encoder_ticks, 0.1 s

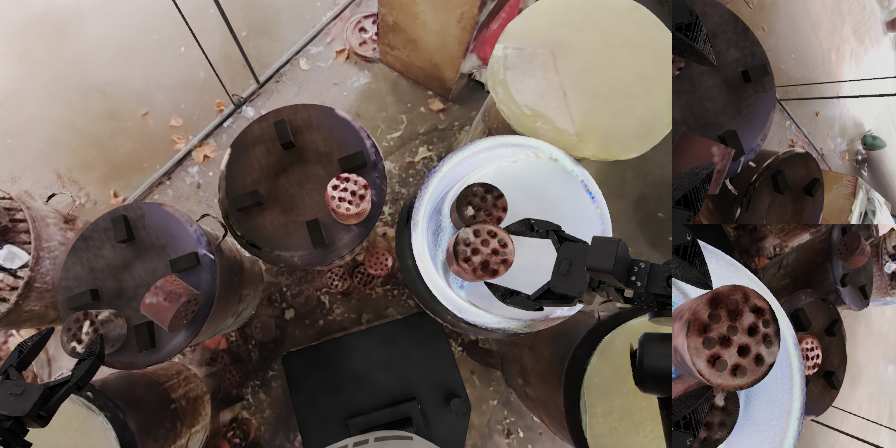R joints 39 -25 -41 -141 -6 36 75, 282 -307 179, 46 60 -65, 79 -61 -1, 92. L joints 13 16 46 -132 -16 55 -80, 374 447 204, 75 -31 -59, -38 -93 0, 92. Camera 275 -87 857, 21 4 -98, -28 -95 -10
2490,1765,1581,446,1984,2454,2906,92,2192,2236,2566,547,1861,2679,1139,92

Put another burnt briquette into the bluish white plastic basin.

2493,1769,1596,462,1993,2431,2897,51,2192,2236,2566,547,1861,2679,1139,92
